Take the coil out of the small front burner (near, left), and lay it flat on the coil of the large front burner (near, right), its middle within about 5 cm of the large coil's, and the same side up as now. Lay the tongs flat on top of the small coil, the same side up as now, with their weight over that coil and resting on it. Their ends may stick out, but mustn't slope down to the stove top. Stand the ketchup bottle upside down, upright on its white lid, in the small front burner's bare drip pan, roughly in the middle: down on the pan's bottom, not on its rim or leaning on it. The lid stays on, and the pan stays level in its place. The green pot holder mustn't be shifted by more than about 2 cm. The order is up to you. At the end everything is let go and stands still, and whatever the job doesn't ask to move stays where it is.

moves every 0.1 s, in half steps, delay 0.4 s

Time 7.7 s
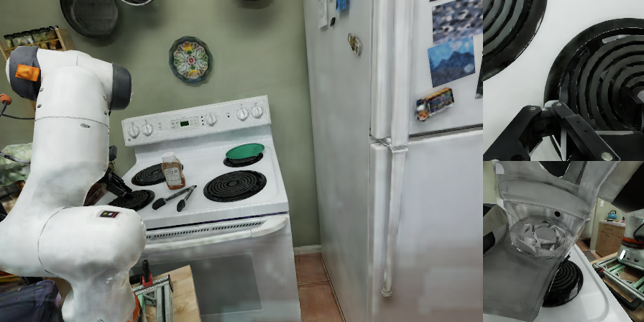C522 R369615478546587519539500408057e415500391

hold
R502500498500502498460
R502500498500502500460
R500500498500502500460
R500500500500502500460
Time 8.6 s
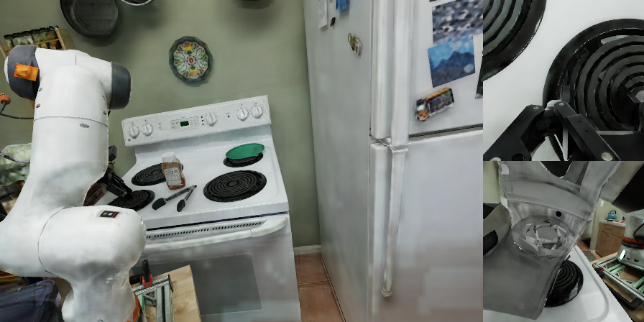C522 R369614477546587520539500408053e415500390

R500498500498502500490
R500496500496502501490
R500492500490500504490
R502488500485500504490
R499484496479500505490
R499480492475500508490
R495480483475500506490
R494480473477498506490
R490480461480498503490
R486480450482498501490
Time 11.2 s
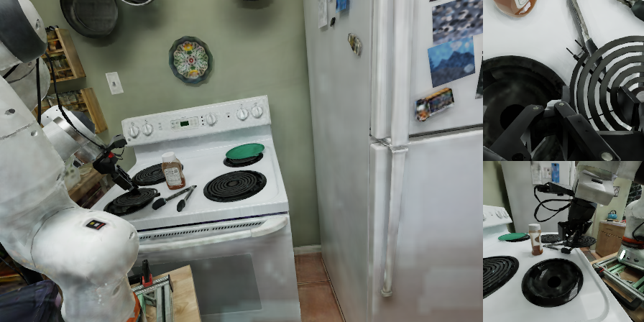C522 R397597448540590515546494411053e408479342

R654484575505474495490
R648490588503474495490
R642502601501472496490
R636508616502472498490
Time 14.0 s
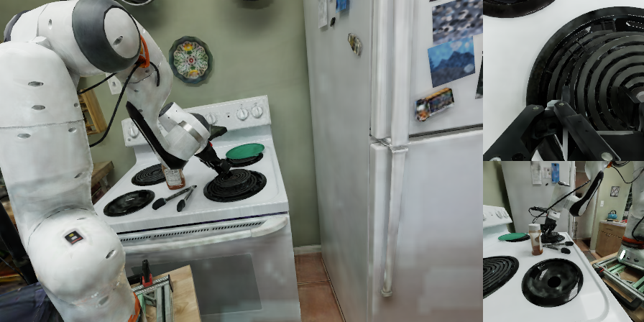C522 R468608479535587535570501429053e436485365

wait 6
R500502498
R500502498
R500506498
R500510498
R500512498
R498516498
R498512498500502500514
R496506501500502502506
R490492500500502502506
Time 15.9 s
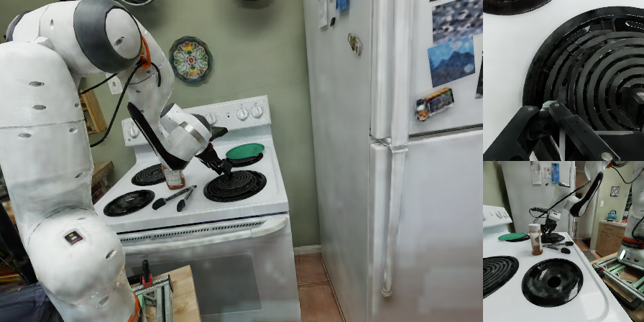C522 R469609479535587536572500430059e436485365

R368446424494472501500
R352464410494468499500
R345480405494466499500
R361502413496470499500
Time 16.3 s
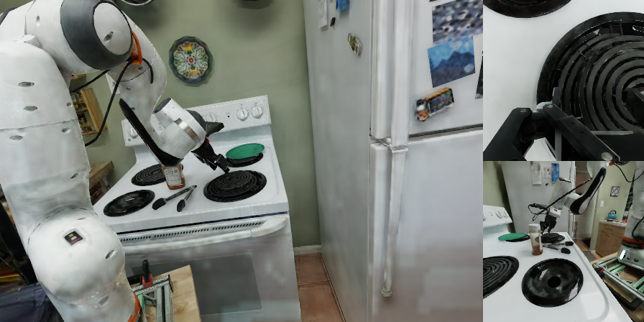C522 R465604480533586538574501433069e434484363

R381518426496472499500
R417526446496480501500
R441532463496484503500
R464528477496492503500
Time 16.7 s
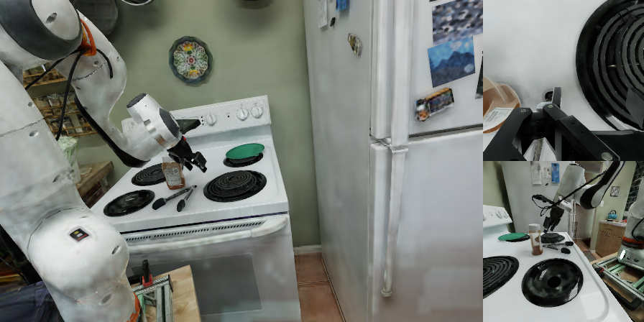C522 R442597472524587542586501448069e419479350

R478524487496496503500
R485518492
R489514494
R491514493
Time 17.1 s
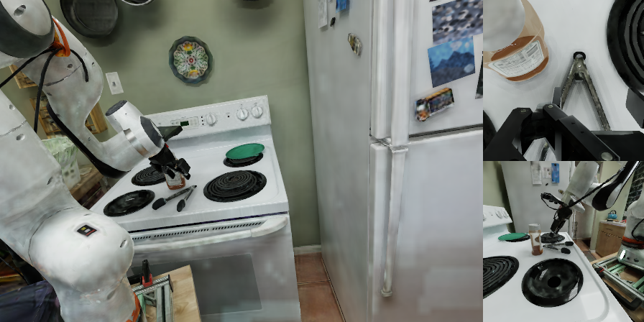C522 R429599465520587544591500459069e414479343

R491514495
R493514495
R495510497
R498506498
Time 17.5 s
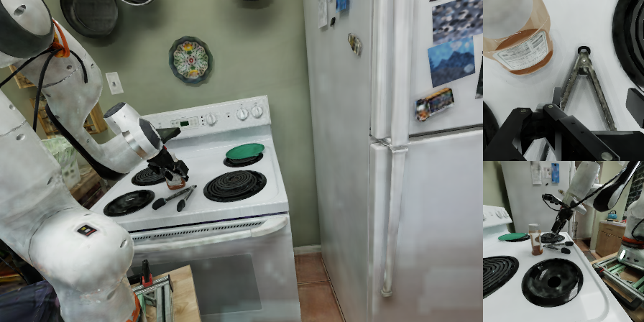C522 R428600464519588544592500460069e414479343

R498504500
hold
hold
hold
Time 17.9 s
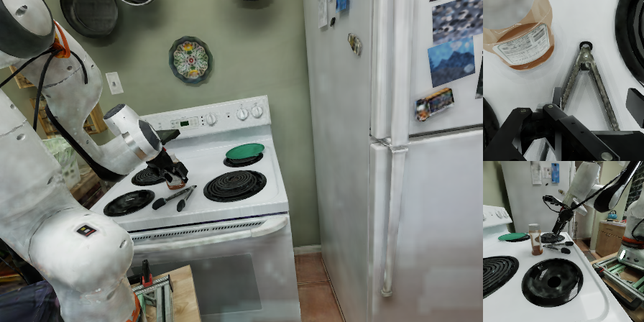C522 R427601463519588543592499461069e414479344

hold
hold
R501506506
R504514510
R507530517
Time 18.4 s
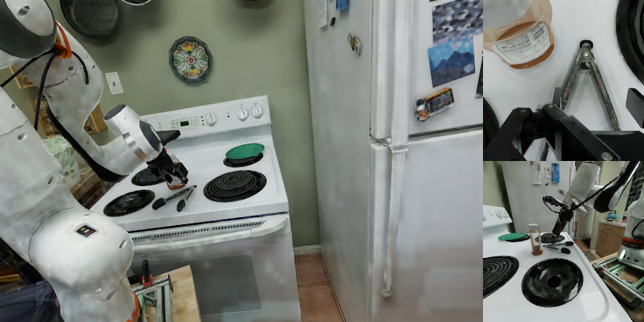C522 R427602463519588543592500460069e414479344

R510542525500500500500
R514554534
R512560541
R511554541
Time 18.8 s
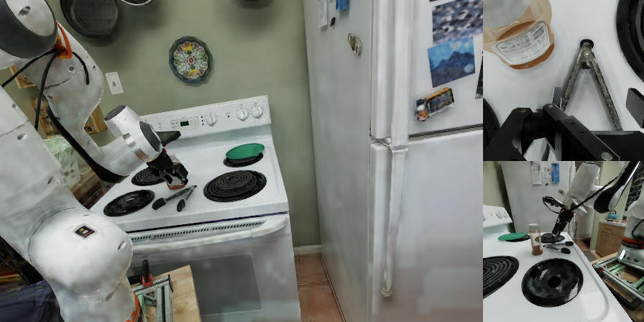C522 R427603463519588543591500459069e415479346

R509546541
R508534535
R509524529
R511512520
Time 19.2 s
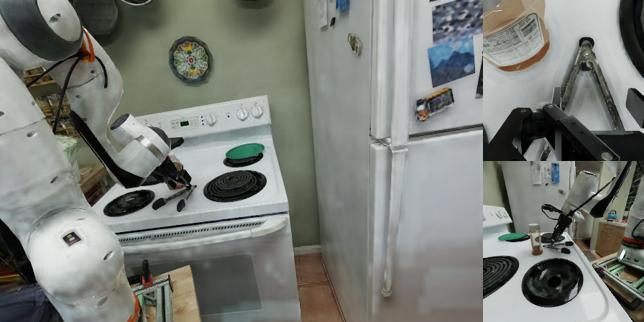C522 R428610465520588543591499459069e420480353

R513506516501502494500
R516500512501502492500
R516500510501500492500
R513494508501500492460
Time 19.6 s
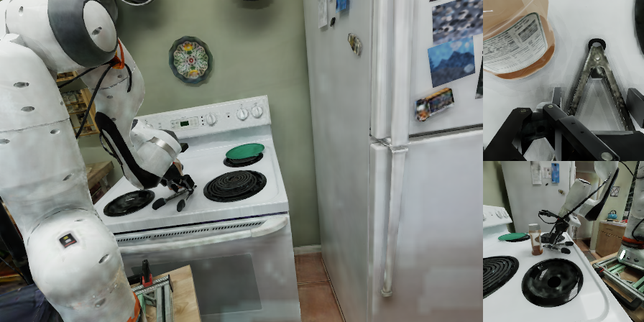C522 R428615468516589543591503459069e428482360

R513492508499500492460
R511492506499500494460
R507494505499498496460
R507496503499498496460
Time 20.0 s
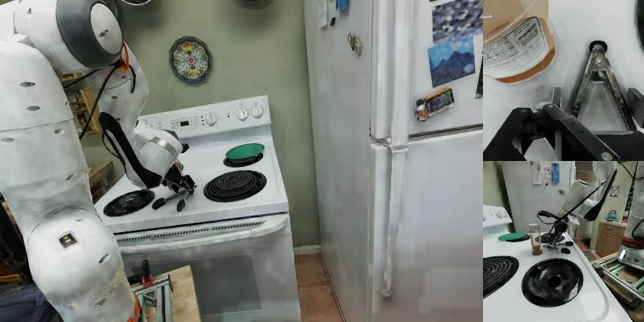C522 R428616469517589543591503458067e429483362

R507496503499498496460
R507496503499498496460
R507496503
R504496501
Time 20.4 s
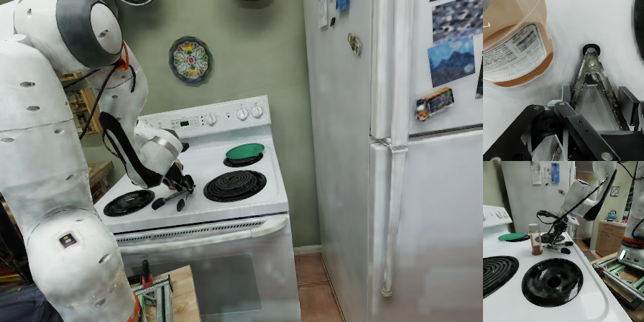C522 R429615470518589543591502458052e429483362

R504496501
hold
hold
hold
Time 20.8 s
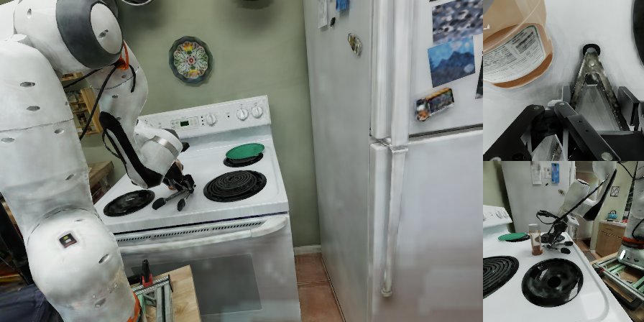C522 R429615470518588543591501459052e429483362

hold
hold
R502490500
R502482500
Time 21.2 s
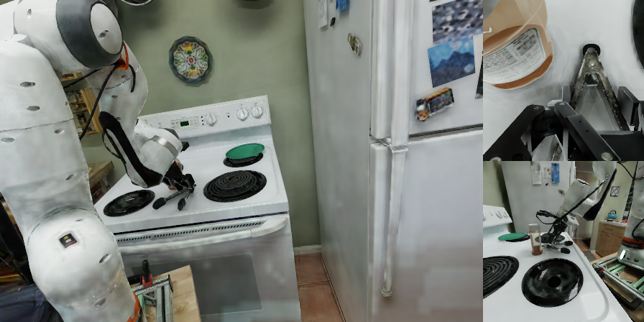C522 R429615470519588543591501459052e429483362

R516464501500506500490
R528448500500508498490
R561434499500516498490
R587428496499524496490
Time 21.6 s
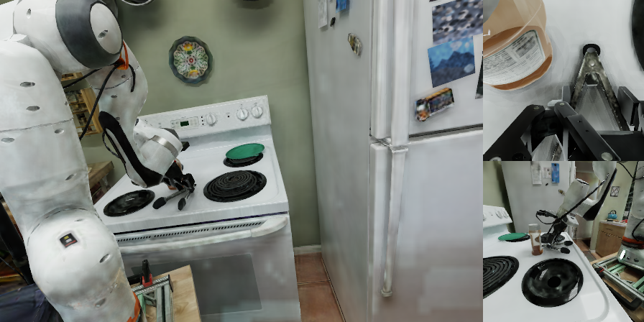C522 R430614470519589543591501459052e429483361

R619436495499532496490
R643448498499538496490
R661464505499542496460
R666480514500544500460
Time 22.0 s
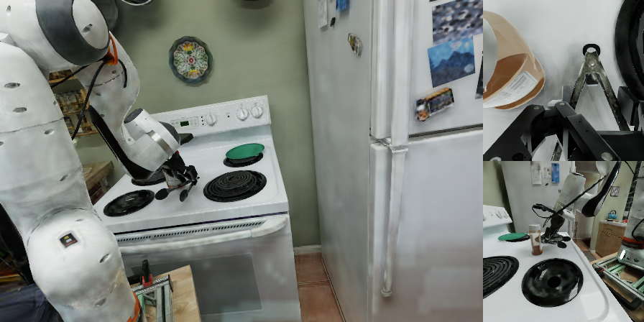C522 R433608473519589542589502455052e426481358

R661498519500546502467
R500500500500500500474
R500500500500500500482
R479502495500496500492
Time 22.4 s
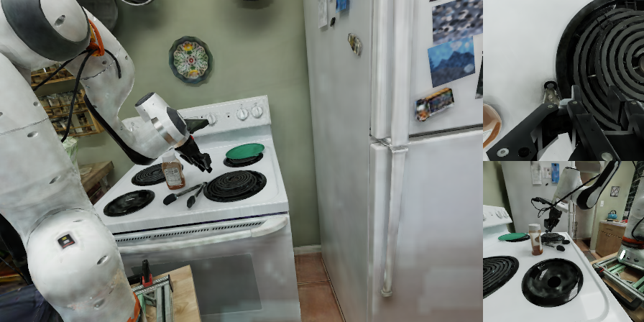C522 R456597473530588537578499438030e423480353

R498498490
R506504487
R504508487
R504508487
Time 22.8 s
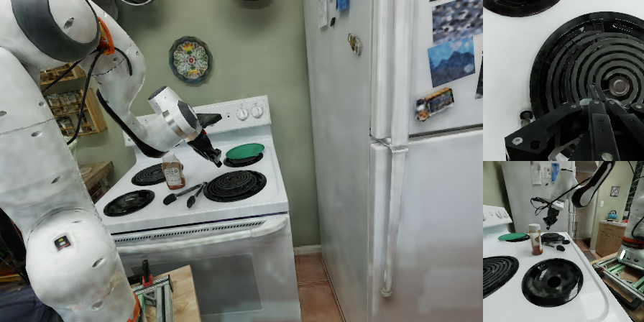C522 R465595475533588535573499432000e425480355

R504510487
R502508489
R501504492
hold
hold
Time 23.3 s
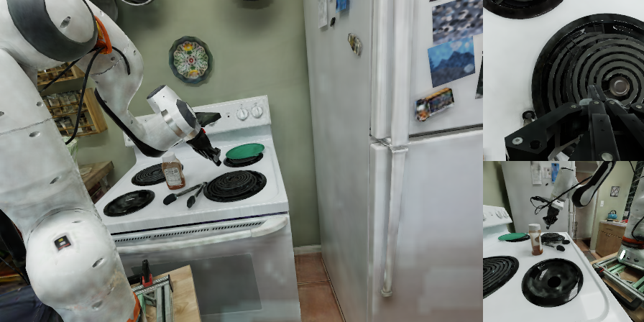C522 R465594474533588535573500431000e425480354

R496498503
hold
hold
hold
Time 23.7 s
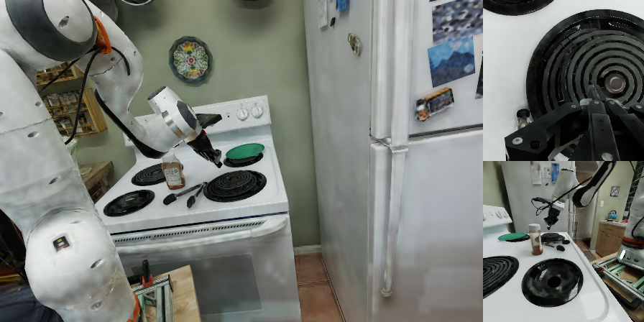C522 R466595473534588534572499431000e424480354

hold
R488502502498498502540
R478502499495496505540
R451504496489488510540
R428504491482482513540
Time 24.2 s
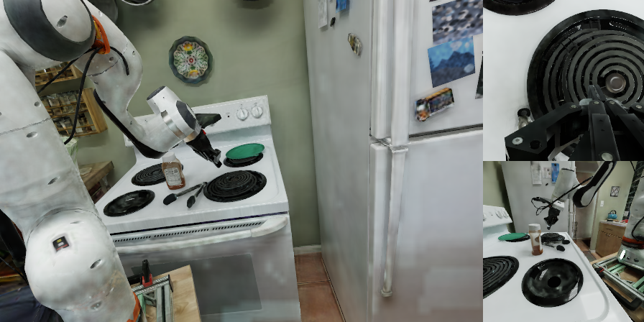C522 R465595473534588534572499431000e424480354

R407510486474474516540
R394512482469470519535
R400516483467468519526
R411518490469470519516
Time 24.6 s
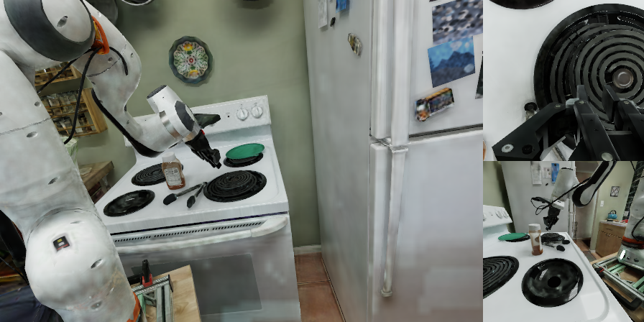C522 R463595473530589534573501432022e424480354

R435518496472474515507
R452520504478478514500
R469518509483484511500
R478516512487490508500
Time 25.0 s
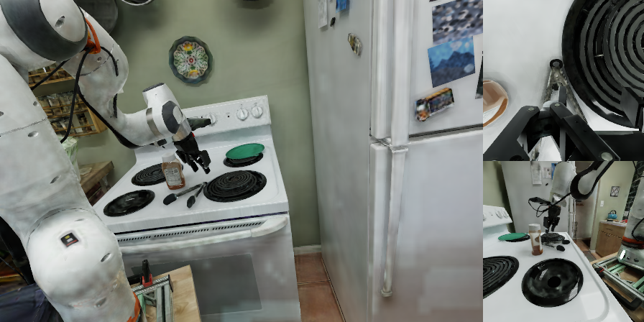C522 R447598470516596524582500443063e421480353

R485512510491494507500
R487508510493494505500
R489504510493496505500
R489504510492496503500
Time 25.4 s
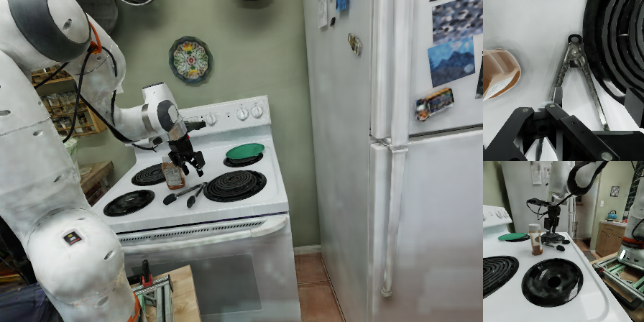C522 R441600469511598517587499451066e421480354

R489502510494496503500
R492504511496496503500
R497504507
R503504504
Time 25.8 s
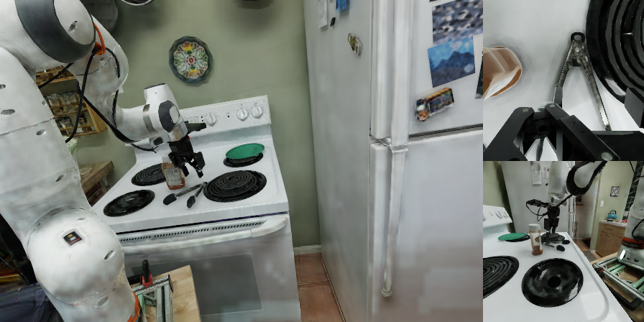C522 R440601469509598515588499452066e422480355

R504502501
R504500499
R504498497
R504498497
